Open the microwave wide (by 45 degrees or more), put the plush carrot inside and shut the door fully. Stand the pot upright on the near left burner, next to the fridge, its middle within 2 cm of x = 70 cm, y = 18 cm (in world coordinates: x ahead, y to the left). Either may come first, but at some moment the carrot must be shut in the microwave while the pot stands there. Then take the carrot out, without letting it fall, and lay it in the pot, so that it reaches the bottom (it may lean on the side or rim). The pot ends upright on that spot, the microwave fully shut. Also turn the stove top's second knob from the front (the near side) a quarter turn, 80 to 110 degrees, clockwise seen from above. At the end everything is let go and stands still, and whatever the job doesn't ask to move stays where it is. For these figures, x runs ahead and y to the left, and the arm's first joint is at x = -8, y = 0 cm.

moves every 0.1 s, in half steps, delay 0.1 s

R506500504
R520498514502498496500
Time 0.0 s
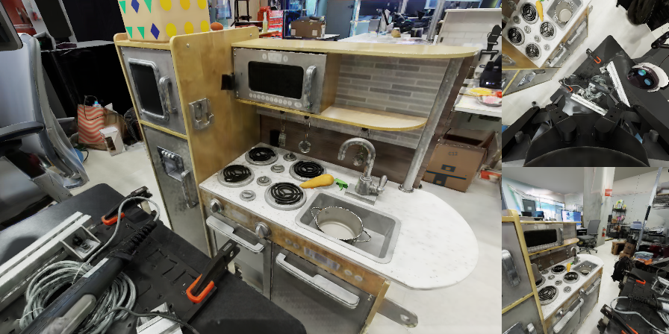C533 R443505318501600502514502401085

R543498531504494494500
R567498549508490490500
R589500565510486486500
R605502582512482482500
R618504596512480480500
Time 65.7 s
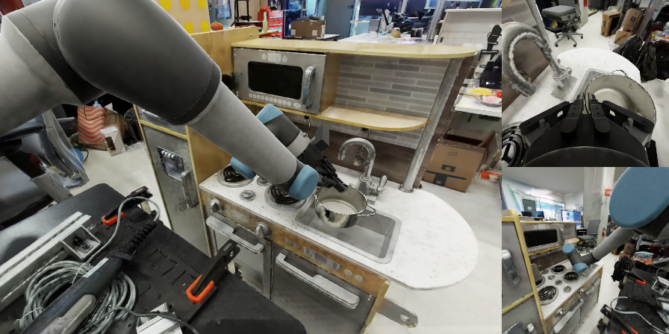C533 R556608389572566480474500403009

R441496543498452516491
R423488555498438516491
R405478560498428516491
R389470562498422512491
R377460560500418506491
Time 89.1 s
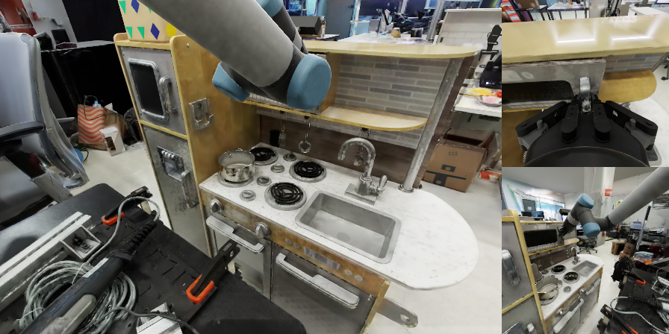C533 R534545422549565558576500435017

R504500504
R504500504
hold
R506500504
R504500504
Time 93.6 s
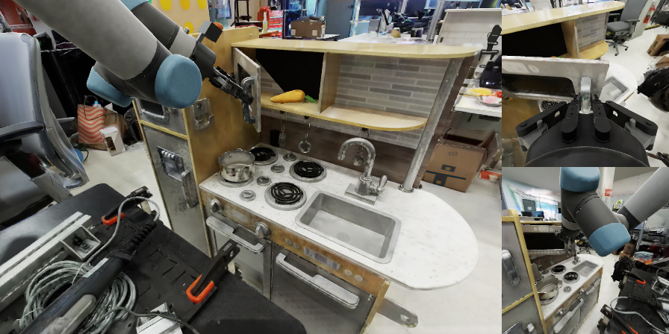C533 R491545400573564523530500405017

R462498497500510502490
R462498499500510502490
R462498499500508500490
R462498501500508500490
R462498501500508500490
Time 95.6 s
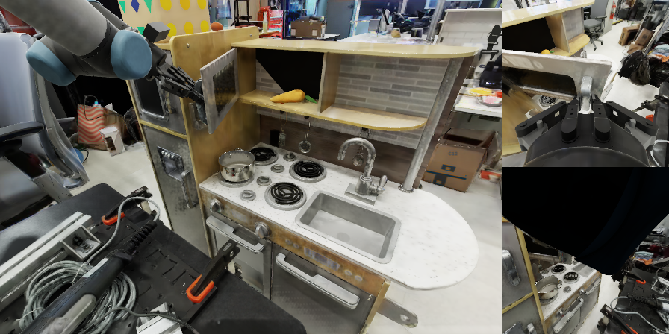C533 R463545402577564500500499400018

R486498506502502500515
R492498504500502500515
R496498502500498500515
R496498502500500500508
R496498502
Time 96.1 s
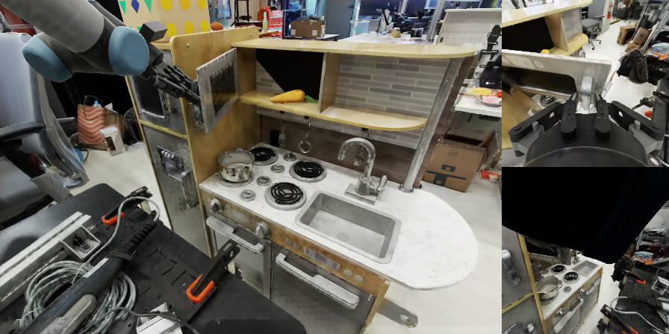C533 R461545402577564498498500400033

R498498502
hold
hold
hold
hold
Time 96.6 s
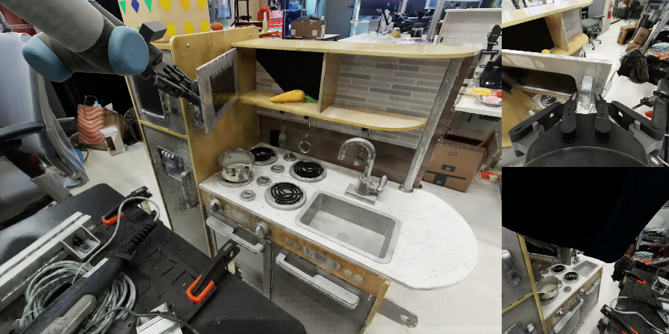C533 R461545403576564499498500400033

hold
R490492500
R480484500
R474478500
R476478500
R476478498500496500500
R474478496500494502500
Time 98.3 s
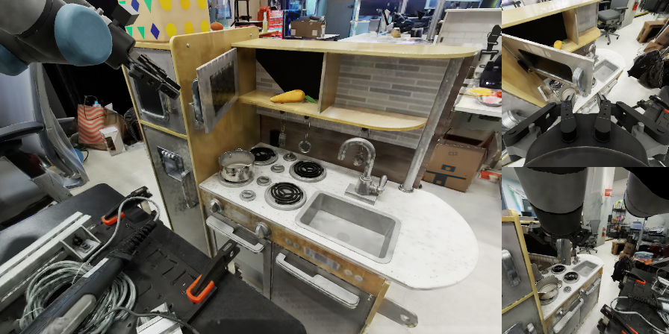C533 R451538394569570515522500402045

R504498480498490504500
R504498488500494502500
R504498490500494502500
R504498490500494502500
R504498486498494502500
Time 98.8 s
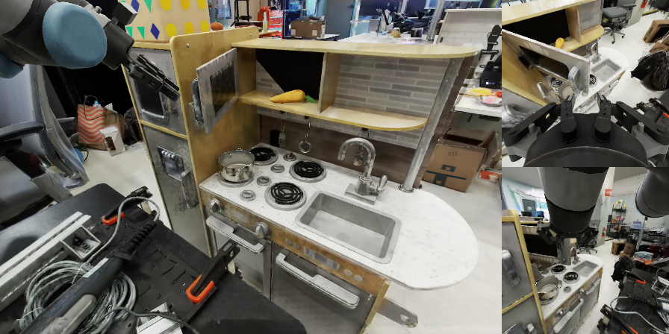C533 R451538391567572519528500404045

R504498486500494502500
R504498488
R504500490500496502500
R504500492500496500500
R504500492
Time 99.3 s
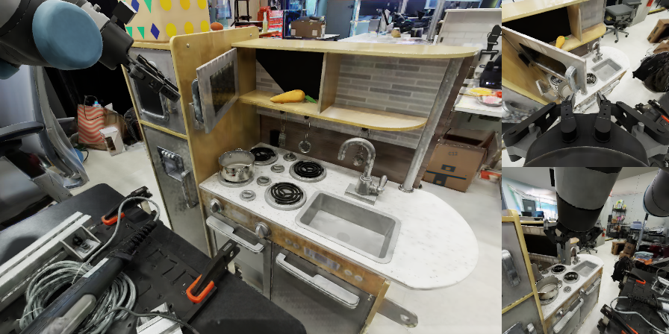C533 R451538389565573521531500405045

R504498492500496500500
R504498492
R504498492500496502500
R502500494
R502500494
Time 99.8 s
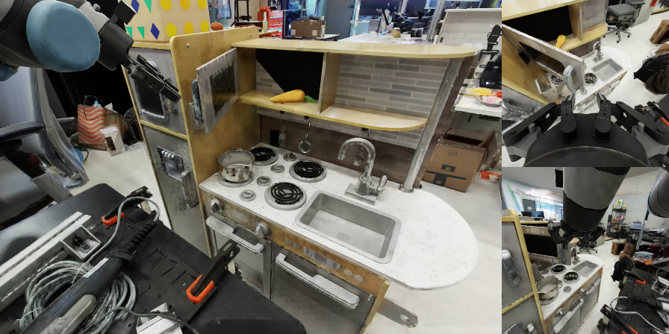C533 R452538387564573523534500406045

R502500494500498500500
R504498492
R504498494500496502500
R504498494
R502500496
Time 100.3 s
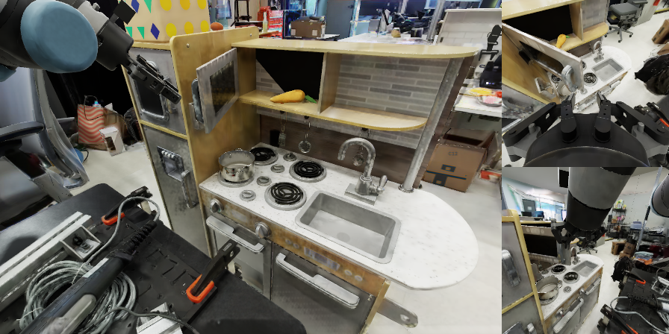C533 R452538386563574524536500407045

R502500494500498500500
R502500494
R502498494
hold
hold
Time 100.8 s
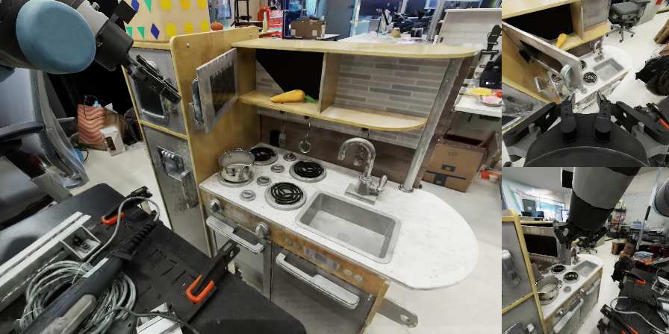C533 R452538385562574525537500407045

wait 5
R502500500498498500500
R508498500496492500500
R514496500492486498500
R522494502490480496500
R526492502486474494500
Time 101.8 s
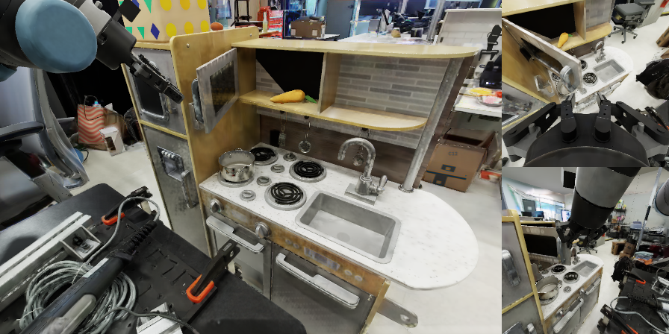C533 R454537385561575526542497409045

R532490501482470494500
R536486501480464492500
R540484501480462490500
R544482501480458488500
R544482499480458488500
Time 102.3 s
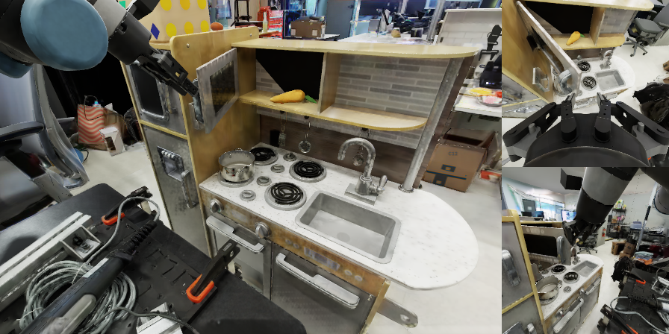C533 R462535385558575531564482425045

R544478499480458486500
R542478497482460486500
R542478497482462484500
R538478497484466486500
R532480499486470486500
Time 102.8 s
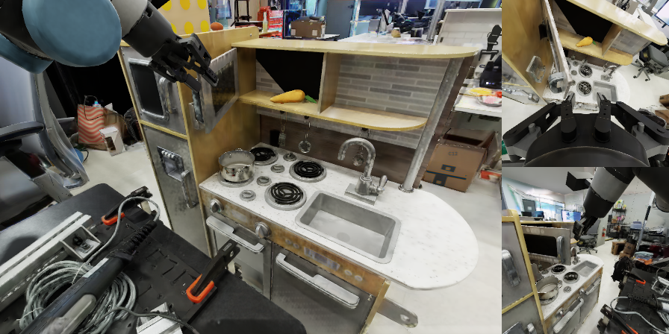C533 R471531384555574538580464452045

R526482498490474488500
R522486498492480490500
R514490498494488494500
R506494500
hold
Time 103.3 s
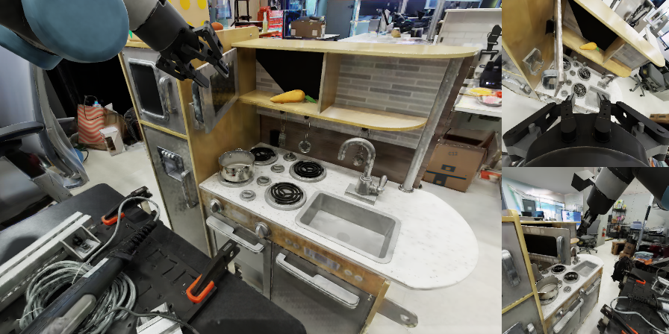C533 R476529383554573541584455469045

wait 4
R502500502
R508500508498496496500
R516502516494490494500
R524504524490484492500
R531506533486480490500
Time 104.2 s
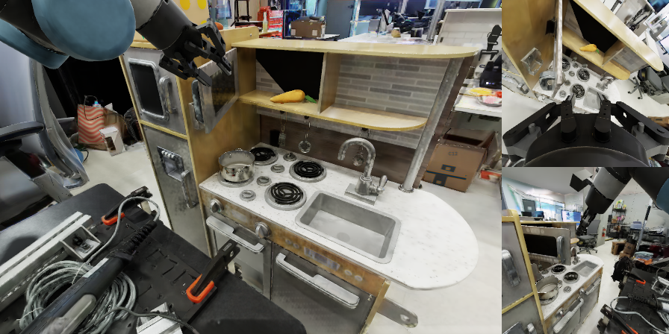C533 R478528385555572542584452473045

R539510539482474486500
R545514545478470484500
R551516549476466482500
R555518553476464482500
R561522557474462480500
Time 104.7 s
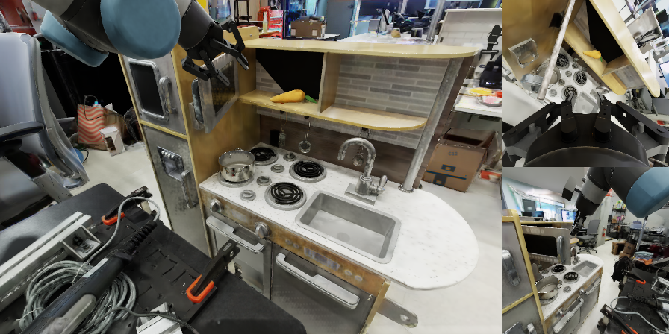C533 R487529394555572543580440499045

R563528559472460478500
R565530561470458476500
R565534559470456474500
R565538559470456474500
R565542557470456474500
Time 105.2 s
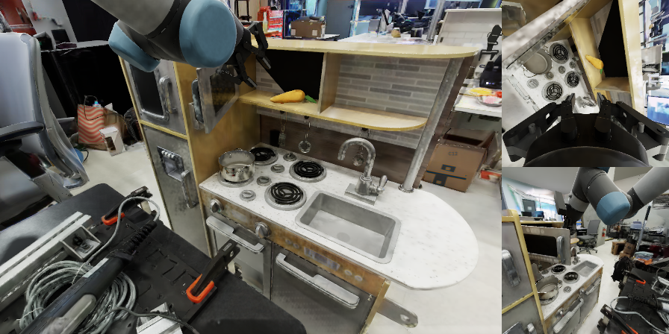C533 R501534408554571545561430537045

R565544557470456476500
R563546553470458476500
R559548551470458476500
R555548547472460476500
R551548543474462476500
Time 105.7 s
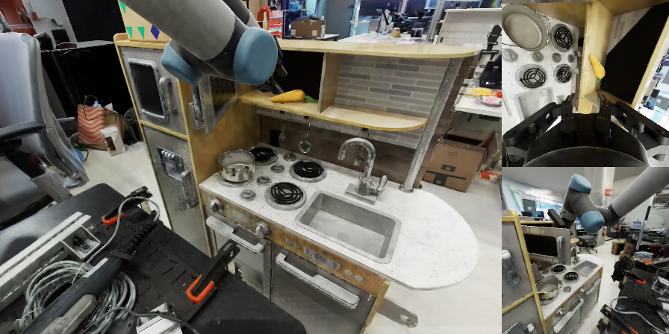C533 R515542420553570547529433568045

R547548537476466478500
R543546533478468480500
R538542529480472484500
R532540525484476486500
R524534518486482488500
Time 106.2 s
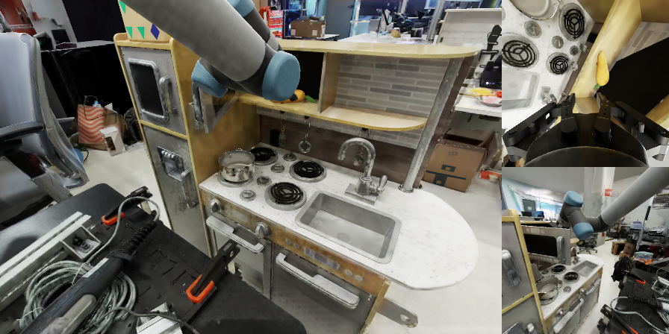C533 R525550428553570549499443582045

R518528512490486492500
R512520506494492496500
R506514502
R502512500
R500510500
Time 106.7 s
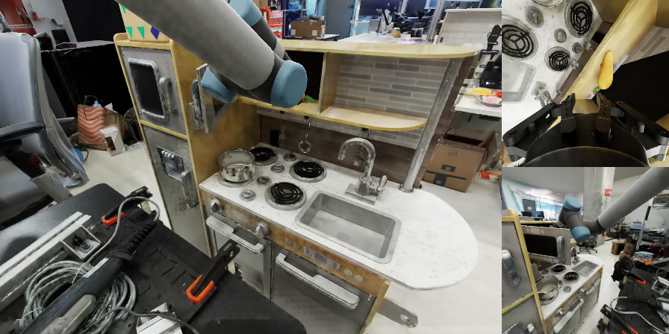C533 R528553431552570549489448585045

R500510500
R500506500
hold
hold
hold
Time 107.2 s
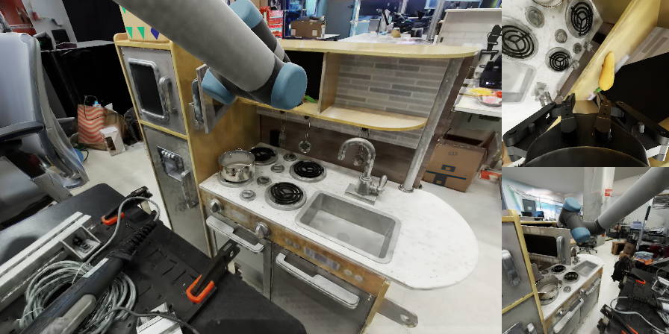C533 R528555431552570549489448585045

hold
R502502512
R504502524500498500500
R503504532500496500500
R501504532
R499506534498496500500
R497504534
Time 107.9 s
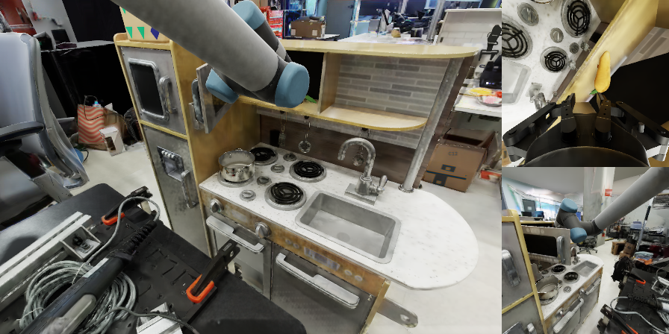C533 R529555435551570550488448585045

R497506534500496502500
R499504534500496502500
R501508532
R501508530
R502510526
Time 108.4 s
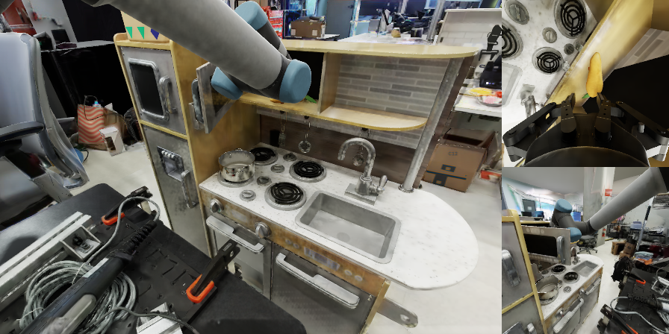C533 R530556443550570551486448584045

R504508526
R502506522
R500504514
R500506512500502500500
R502508512
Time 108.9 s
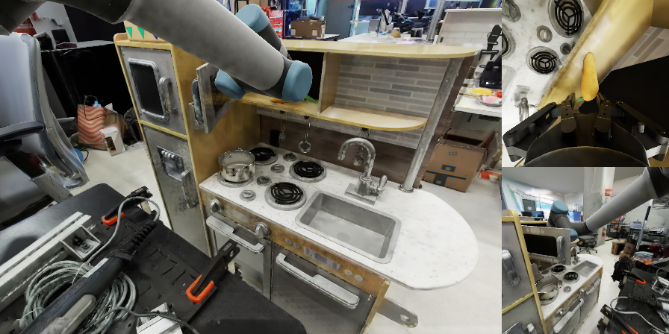C533 R531557448550570551486449585045

R504508516500504500500
R502506514
R502506512
R500508508500504502500
R502508506
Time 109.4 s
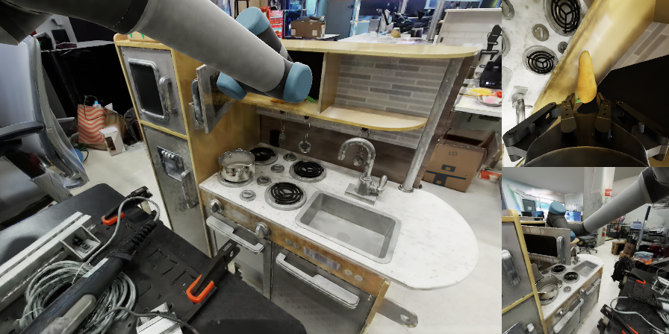C533 R532558450551570550487448585045

R500508506
R502506506
R500506504
R500506504500502500495
R498506502500502500495
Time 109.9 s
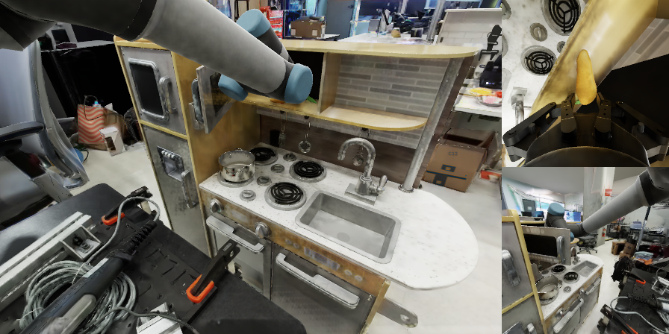C533 R533559451551570550488448585045

R498506504500502500491
R498506504
R498506502
R498504502500500502464
R496504500498500502464
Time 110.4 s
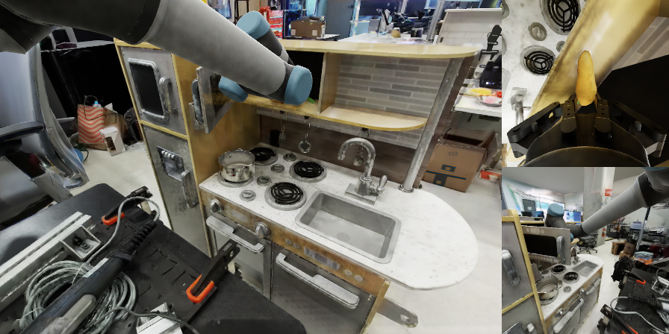C533 R533560452552570550488448585035

R496504500498500502466
R498504500500500500470
R498502500500500500470
R498502500500500500470
hold
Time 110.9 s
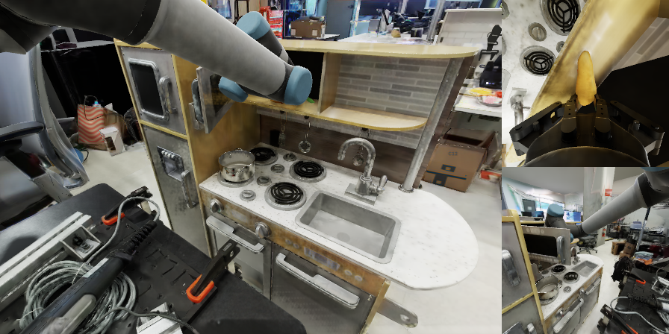C533 R533560452551570550488448585030

hold
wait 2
R494498494
R490492488
R490492488
R496492494
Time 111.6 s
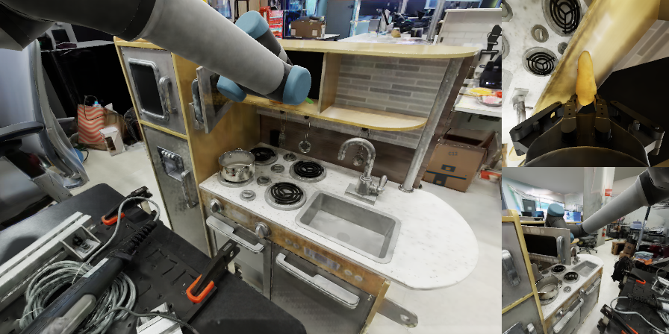C533 R532560451551570549489449585030

R500492500
R502492500
R502492500
R502492500
R500494500
R500496500
hold
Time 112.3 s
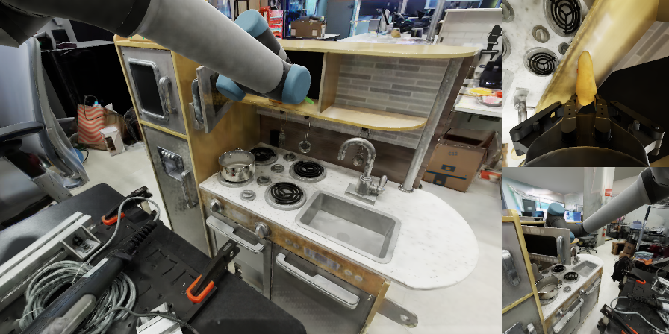C533 R531560450551570549489449585031

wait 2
R500496496
R498494492
R498494490500498500490
R498496490
R500496490
R498496490
R498496492500498500490
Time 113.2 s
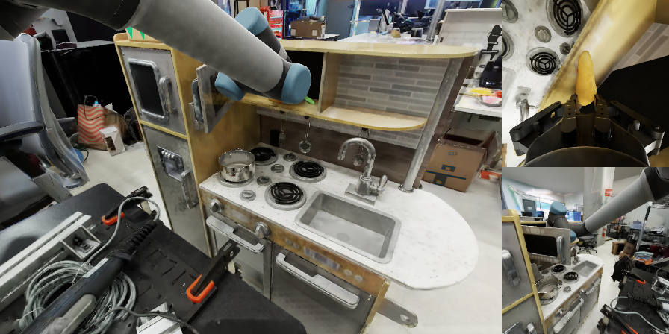C533 R531558448551570550488448585031

R498498492
R500498494
R500500494
R500498494
R498498494500498500490
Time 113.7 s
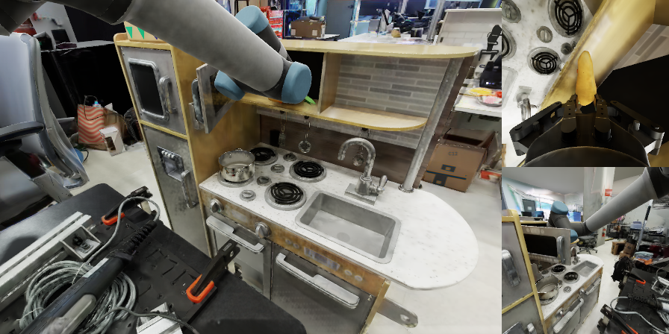C533 R531558447550570550488448585031

R498498494
R498500494
R500500494
R500498494
R500498494498498500490
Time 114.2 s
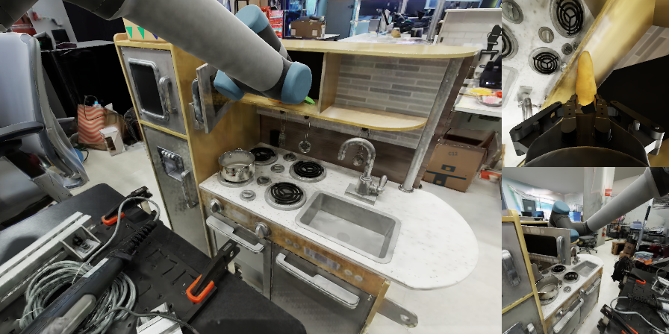C533 R530557446550570551487448585031

R498498494
R498500494
R498500496
hold
hold
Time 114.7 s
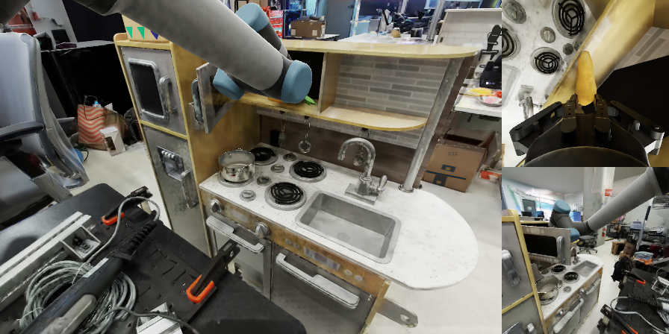C533 R530557445550571551486449585031

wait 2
R492502492498498506490
R472504476494498520490
R443504453489496536490
R419502435485498548490
R413498431485498548490
